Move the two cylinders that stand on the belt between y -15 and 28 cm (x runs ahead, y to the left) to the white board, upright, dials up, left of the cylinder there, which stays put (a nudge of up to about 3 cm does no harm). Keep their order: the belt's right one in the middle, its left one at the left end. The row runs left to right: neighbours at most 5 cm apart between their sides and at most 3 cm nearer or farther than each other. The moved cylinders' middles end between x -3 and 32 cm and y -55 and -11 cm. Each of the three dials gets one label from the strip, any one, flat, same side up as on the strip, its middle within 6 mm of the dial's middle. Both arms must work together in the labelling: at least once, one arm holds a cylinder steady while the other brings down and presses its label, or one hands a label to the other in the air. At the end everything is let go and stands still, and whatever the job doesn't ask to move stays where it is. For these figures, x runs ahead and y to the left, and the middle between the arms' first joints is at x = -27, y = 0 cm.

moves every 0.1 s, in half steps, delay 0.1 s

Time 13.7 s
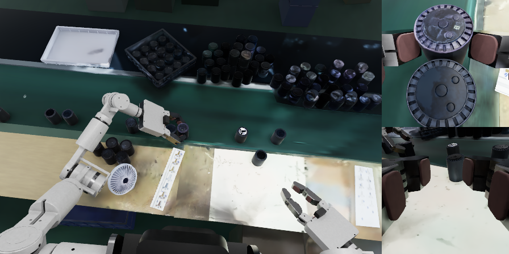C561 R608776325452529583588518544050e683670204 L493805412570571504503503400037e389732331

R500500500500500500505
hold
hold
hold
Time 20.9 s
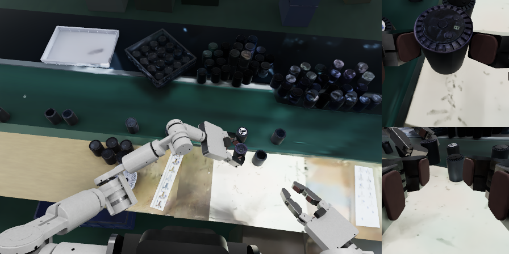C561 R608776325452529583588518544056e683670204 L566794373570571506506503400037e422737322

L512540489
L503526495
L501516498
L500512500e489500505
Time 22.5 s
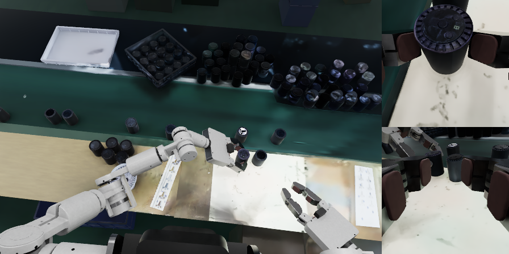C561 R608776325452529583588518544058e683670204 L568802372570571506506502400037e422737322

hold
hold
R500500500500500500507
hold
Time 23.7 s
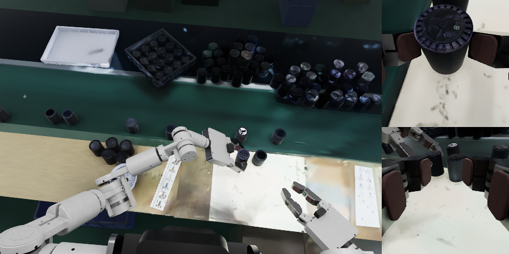C561 R608776325452529583588518544051e683670204 L568802372570571506506502400037e422737322

R500500500500500500507
hold
hold
R500500500500500500507
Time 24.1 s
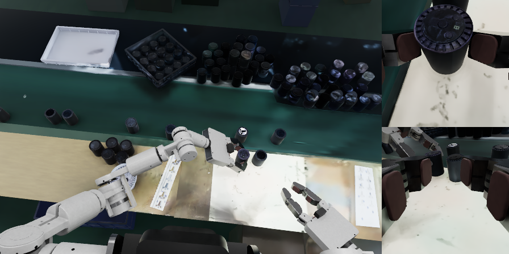C561 R608776325452529583588518544058e683670204 L568802372570571506506502400037e422737322

hold
hold
hold
hold
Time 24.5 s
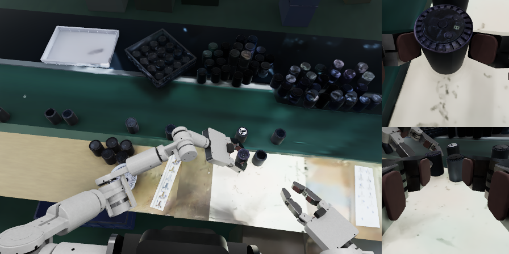C561 R608776325452529583588518544058e683670204 L568802372570571506506502400037e422737322

hold
L500502500
R500500500500500500505 L500504500
L500504500
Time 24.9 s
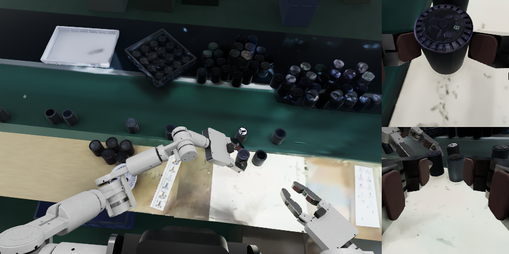C561 R608776325452529583588518544055e683670204 L568802372570571506506502400037e422737322

L500504500
R500500500500500500507 L500506500
L500504500
L500504500
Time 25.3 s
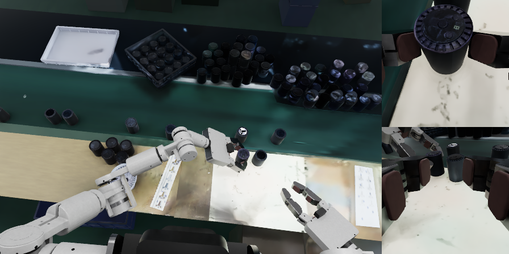C561 R608776325452529583588518544051e683670204 L568802373570571506507502400037e422737322

R500500500500500500505 L501504498
L501504498
L500504500
L500506500
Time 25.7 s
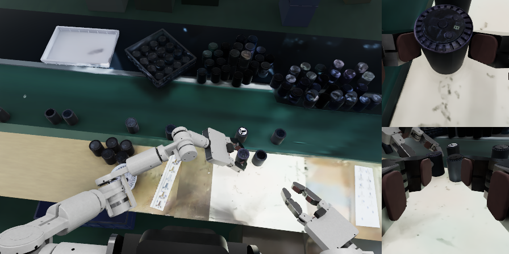C561 R608776325452529583588518544052e683670204 L568803373570571507507503400037e422737322

R500500500500500500506 L500504500
L500504500
L500506500
R500500500500500500507 L500504500
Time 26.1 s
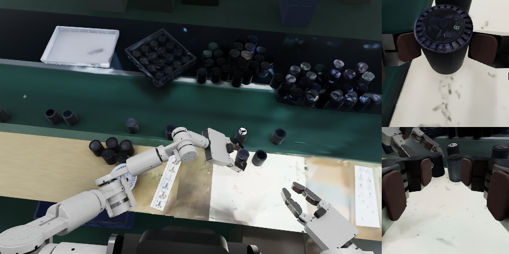C561 R608776325452529583588518544058e683670204 L568803373571571507507503400037e422737322

L498504499
L498506499
R500500500500500500505 L500500500
L500500500
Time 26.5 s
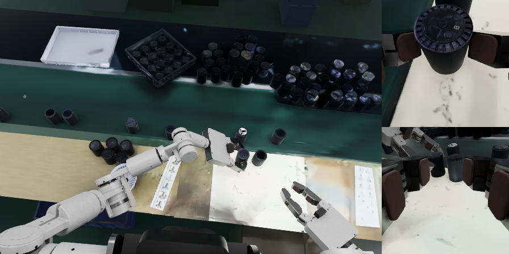C561 R608776325452529583588518544057e683670204 L569803373571570507506503400037e422738321

hold
L500500500
R500500500500500500505 L498498499
L498496499
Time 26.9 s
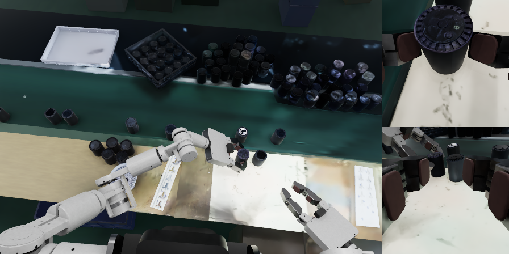C561 R608776325452529583588518544054e683670204 L568803373571570507506503400037e422738321

hold
R500500500500500500506
hold
hold
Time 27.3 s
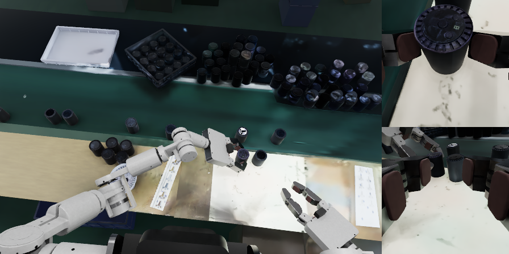C561 R608776325452529583588518544051e683670204 L568803373571571507506503400037e422738321

R500500500500500500507
hold
hold
hold
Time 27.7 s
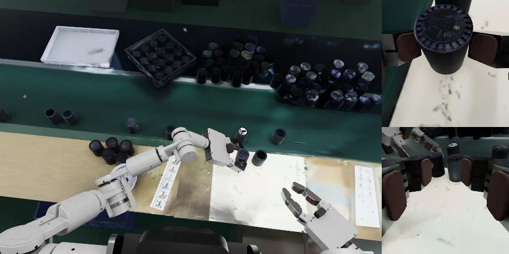C561 R608776325452529583588518544056e683670204 L568803373571571507507503400037e422738321

hold
hold
hold
R500500500500500500505
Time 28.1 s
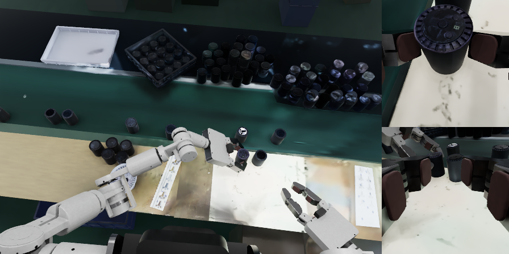C561 R608776325452529583588518544058e683670204 L568803373571571507507503400037e422738321

hold
hold
R500500500500500500507
hold
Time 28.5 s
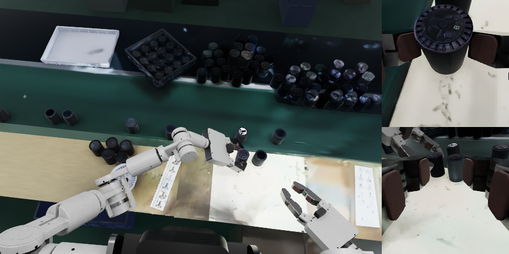C561 R608776325452529583588518544055e683670204 L568803373571571507507503400037e422738321

hold
R500500500500500500506
hold
hold
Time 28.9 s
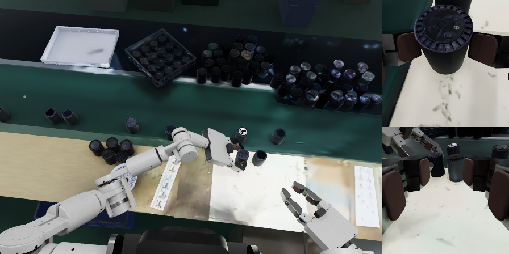C561 R608776325452529583588518544052e683670204 L568803373571571507507503400037e422738321

hold
hold
hold
hold
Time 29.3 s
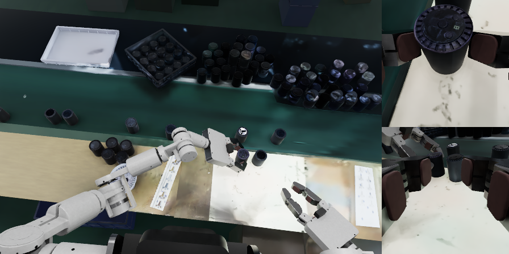C561 R608776325452529583588518544053e683670204 L568803373571571507507503400037e422738321

R500500500500500500506
hold
hold
R500500500500500500506
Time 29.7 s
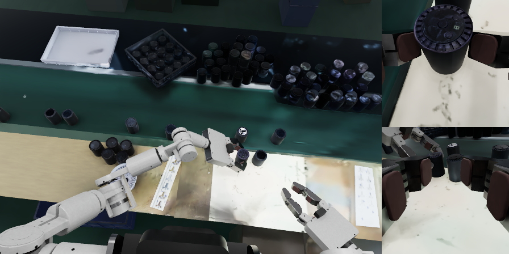C561 R608776325452529583588518544058e683670204 L568803373571571507507503400037e422738321

hold
hold
R480498494497486498507 L501500498500500500540
R462498488492470494500 L500498500500500500540
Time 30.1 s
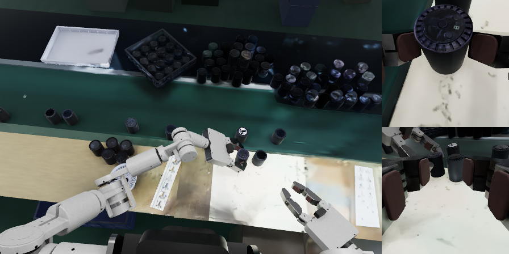C561 R605776324449530581586519548057e683669205 L568803373571571507507503400037e422738321

R446496487494460491500 L500498500500500500540
R433498485495456489500 L500498500500500500536
R417500484496454492500 L500498500500500500536
R405502483499454494500e508548523 L500498500500500500512
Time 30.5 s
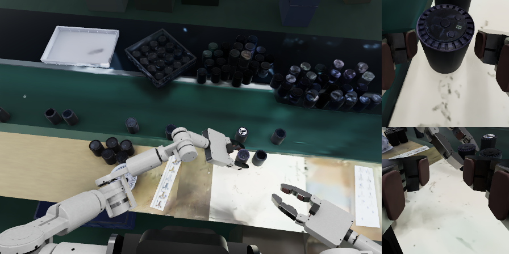C561 R591776320428538558568518571053e683672207 L568803373570571507507503400102e422738322

R394506488506460499500e497630476 L484468499
R389512489508468506505 L471438497
R379506509516474509500 L447416507
R379514513515478510500e441714493 L426406512
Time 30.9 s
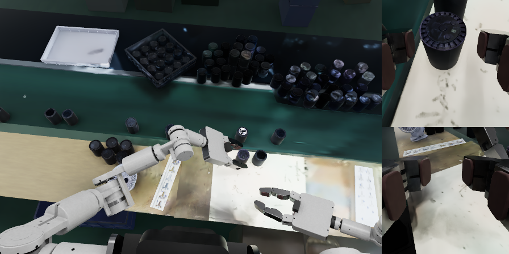C561 R568780317415535539547515587051e679700205 L562793371570571506506502400102e415738324

R375514516514480512507e438686520 L402432537502498494500
R374516517512484511500 L383460553502496489500
R374520517512486511500 L369486563501494491500
R374520517512490511500 L372492562502494494500
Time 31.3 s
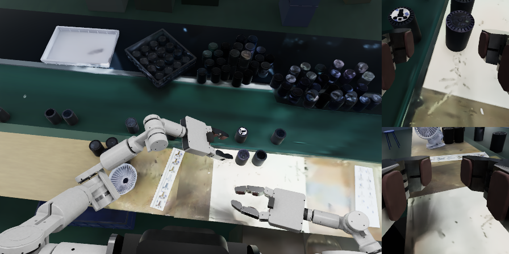C561 R543785319408525531534510593056e667733210 L539782381574567508508503400100e397739326

R374520517510494510500 L369496563500494493500
R375520516509496508500 L375494562501494491500
R372520516509498508500 L370496565501494491500
R373518514509502511500 L369496563500494493500
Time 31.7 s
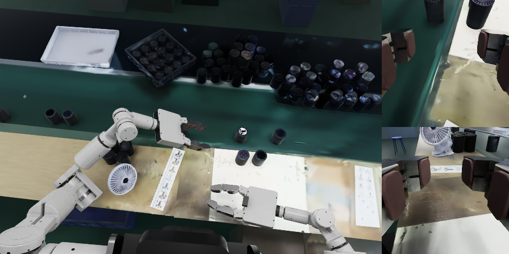C561 R517791323406518529531505595058e653752217 L512781394578562511512503401100e378741323

R373518512508504510500 L369502563500494493500
R372520513506508509500 L370508561501496491500
R373518512503510509506 L382518552501496491500
R375518508502512508500 L393522545501498491500
